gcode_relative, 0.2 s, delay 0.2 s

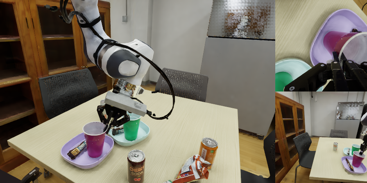R 436 -28 116, -19 34 -92, -45 80 39, 7. Camera -14 -329 481, 87 34 -36, 38 -93 2

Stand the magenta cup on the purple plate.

G91 G1 X-0.4 Y1.0 Z1.0 A0.0 B0.0 C0.2 S21.5
